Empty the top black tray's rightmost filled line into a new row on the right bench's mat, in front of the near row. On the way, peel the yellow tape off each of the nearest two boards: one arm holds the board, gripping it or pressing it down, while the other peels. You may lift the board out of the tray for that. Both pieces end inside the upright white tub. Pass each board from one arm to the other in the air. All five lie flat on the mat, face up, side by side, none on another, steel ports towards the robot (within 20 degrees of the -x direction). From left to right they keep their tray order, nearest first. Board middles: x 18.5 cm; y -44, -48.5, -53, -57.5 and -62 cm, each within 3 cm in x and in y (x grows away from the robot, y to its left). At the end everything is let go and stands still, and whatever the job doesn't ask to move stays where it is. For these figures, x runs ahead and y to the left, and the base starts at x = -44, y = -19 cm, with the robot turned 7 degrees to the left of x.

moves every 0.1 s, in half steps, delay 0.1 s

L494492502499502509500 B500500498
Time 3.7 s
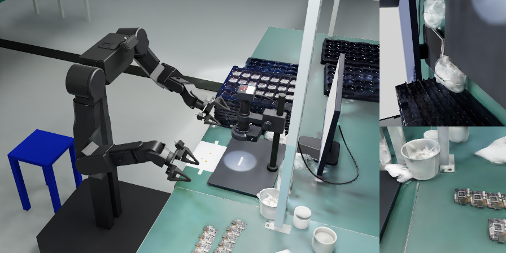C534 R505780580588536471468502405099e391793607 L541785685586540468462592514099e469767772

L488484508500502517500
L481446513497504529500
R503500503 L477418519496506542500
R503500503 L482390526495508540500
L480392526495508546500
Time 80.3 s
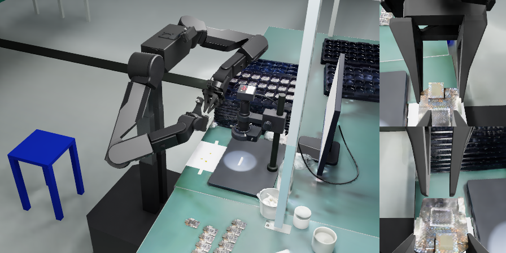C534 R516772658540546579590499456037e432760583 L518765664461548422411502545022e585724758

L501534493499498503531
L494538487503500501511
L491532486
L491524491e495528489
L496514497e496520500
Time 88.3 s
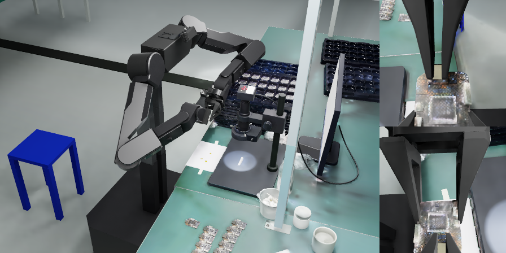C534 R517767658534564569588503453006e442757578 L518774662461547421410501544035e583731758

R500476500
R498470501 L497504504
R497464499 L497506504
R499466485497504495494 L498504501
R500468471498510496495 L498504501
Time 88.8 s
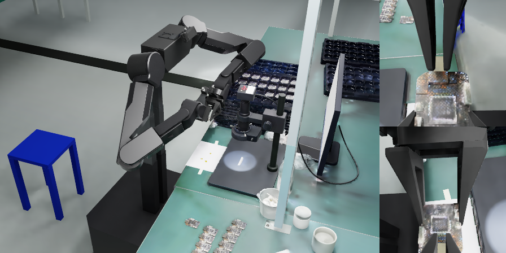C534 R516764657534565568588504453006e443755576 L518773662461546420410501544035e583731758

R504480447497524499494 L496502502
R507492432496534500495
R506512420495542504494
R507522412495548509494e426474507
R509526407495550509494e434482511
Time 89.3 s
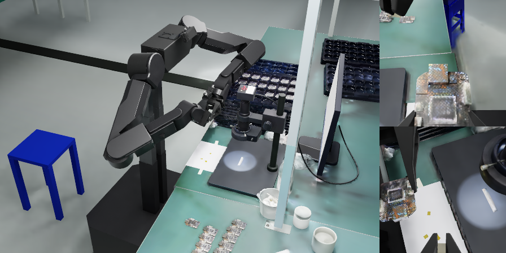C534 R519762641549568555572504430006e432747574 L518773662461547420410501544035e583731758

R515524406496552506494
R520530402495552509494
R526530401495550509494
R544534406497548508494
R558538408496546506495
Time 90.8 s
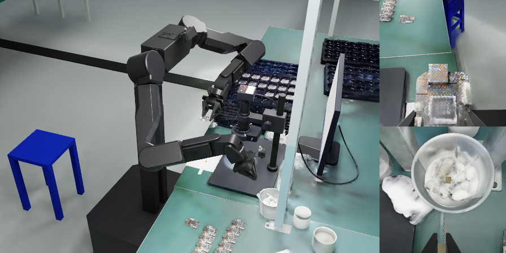C534 R566789579556581481468500405006e462765583 L518773662461547421410501544035e583731758

R521504483498508501495
R513496494
R508492498
R508492498
R508490498
R508492498
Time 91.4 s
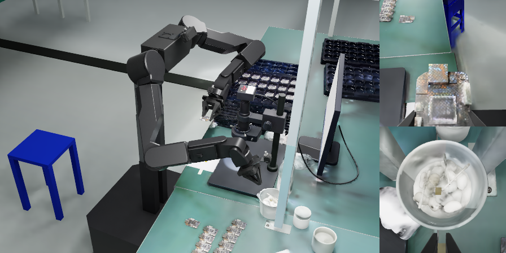C534 R569792576553582478463499407006e466765584 L518773662461547421410501544035e583731758

R505494497
R502498499
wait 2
R507506497
R517512494
R531528490
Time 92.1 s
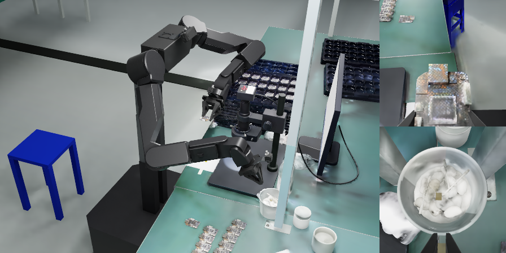C534 R570791575554581477463499407006e468765585 L518773662461547421410501544035e583731758

R540540487
R540554485
R537560485
R524556486
R518550491
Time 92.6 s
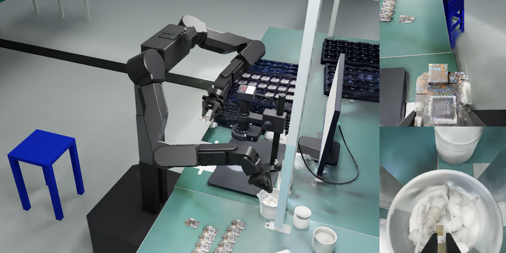C534 R580800572555580477463499407006e476765587 L518773662461547421410501544035e583731758

R508536494
R505524497
R504510498
R503504501
R502500504502498499515
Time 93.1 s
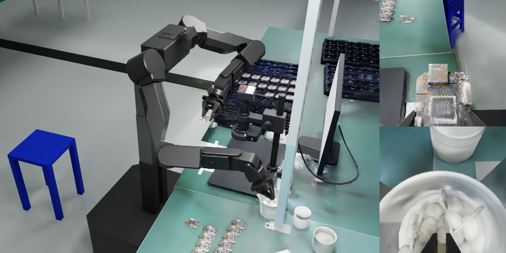C534 R582806570554581477462499408006e479766588 L518773662461547421410501544035e583731758

R502502504502498499515
R499502503500498500512
hold
hold
hold
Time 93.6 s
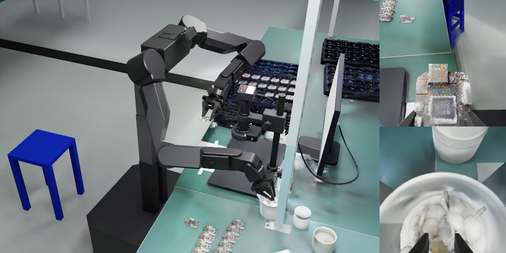C534 R582806571554581477463499407019e478765588 L518773662461547421410501544035e583731758

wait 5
R496494502
R491486504
R481464511
R469448510
R445436520
R423436528
R407436547501490493500
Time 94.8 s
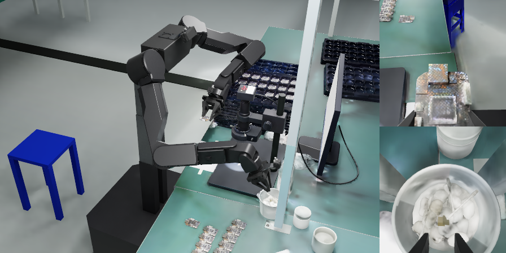C534 R576795574553582478463499407019e472764585 L518773662461547421410501544035e583731758

R401436556500482491500
R395444568501472488500
R399448575504462485500
R399454577503454483509
R401456576502450481509
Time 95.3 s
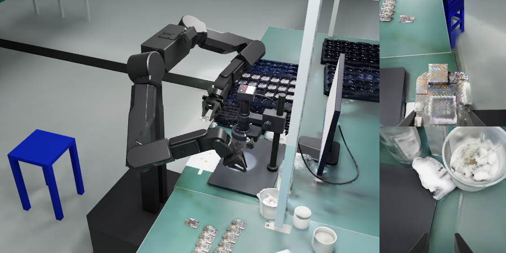C534 R553782590563577496486506401021e447762581 L518773662461547421410501544035e583731758

R401460576503450483513
R399462577503452483509e391442495
R406464576503452483513e403438497
R408470577504452485509
R420478569502452486512
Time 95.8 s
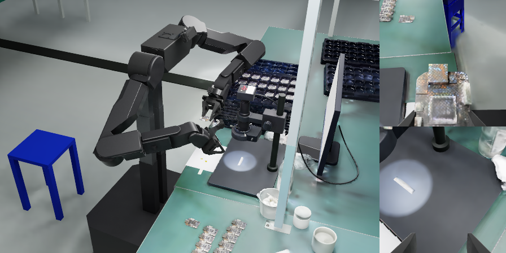C534 R531772611570564531533509406040e422749579 L518773662461547421410501544035e583731758

R428486568503450488509
R439494567505452487506
R446498563505452487500
R452506561505454487500
R459508557505456487500
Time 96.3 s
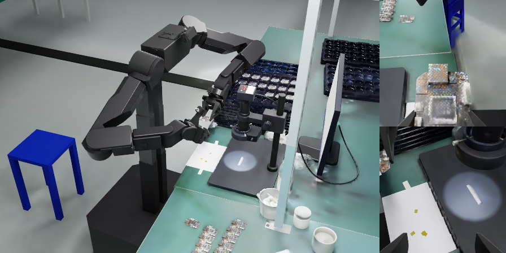C534 R514767631556551565574504433051e415740577 L518773662461547421410501544035e583731758

R477510558504464489500
R496506562504472489500
R509508560503484492500
R518510556500492496500
R516506543
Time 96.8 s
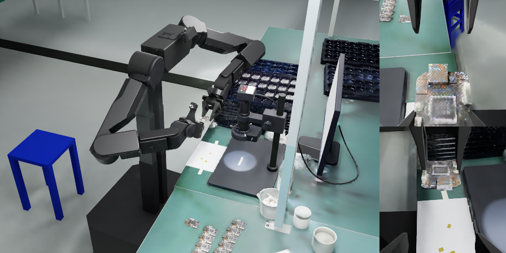C534 R509770645540546579589501454051e421748578 L518773662461547421410501544035e583731758

R514498533500496496500
R507500514
R505496506
R504496503
R503496501
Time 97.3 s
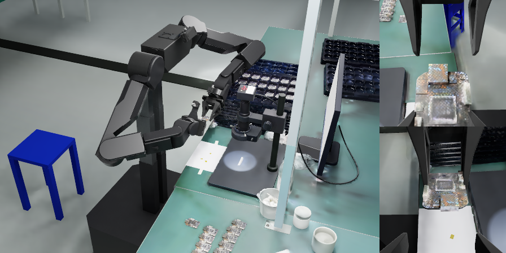C534 R511771650539545580590501456051e425753580 L518773662461547421410501544035e583731758

R503496501
R503496501
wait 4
R504500505
R507502510
R511502523
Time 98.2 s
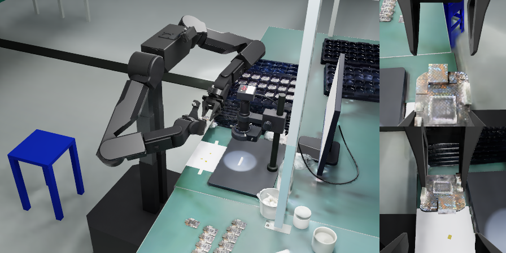C534 R512770651540546580590500456051e426754580 L518773662461547421410501544035e583731758

R513502532
R514500533
R512502530
R508504521
R502502514
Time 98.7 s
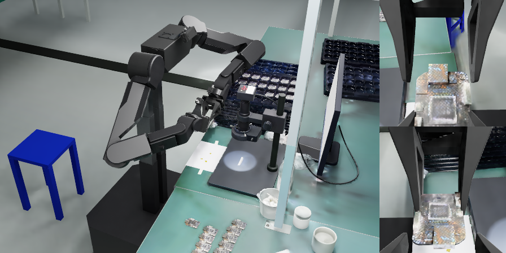C534 R516771657540545580590499456051e431760583 L518773662461547421410501544035e583731758

R501502506
hold
hold
hold
R498502501500500500460
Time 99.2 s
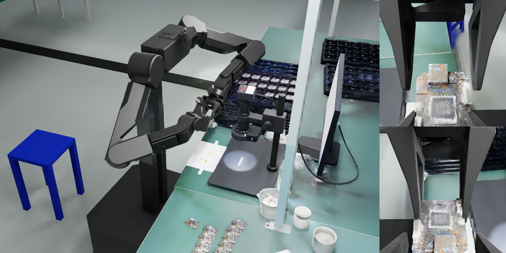C534 R516771658540545580590499456051e432761584 L518773662461547421410501544035e583731758

R498502501500500500460
R498502501500500500463
R498502501500500500464
R498502501500500500464
R498502501500500500464
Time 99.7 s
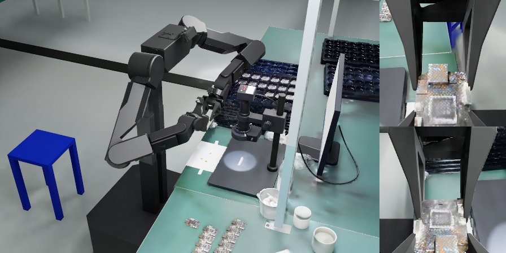C534 R516771658540546580590499456037e432761584 L518773662461547421410501544035e583731758

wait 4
L500502500500500500514
L500502500500500500512
L500502500500500500511
hold
hold
hold
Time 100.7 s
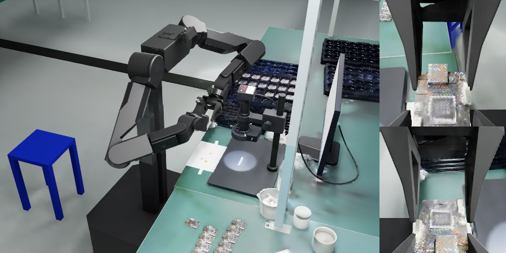C534 R516771658540546579590499456037e431761584 L518773662461547421410501544046e583730759

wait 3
L503496505
L505494511
R497498493 L521488525
R493498486 L532480538504498498500
R486502462501506502490 L563474557510496493500
R480508439499514503490 L578468567511496490500
R474526408496528506490 L607468575516492488500
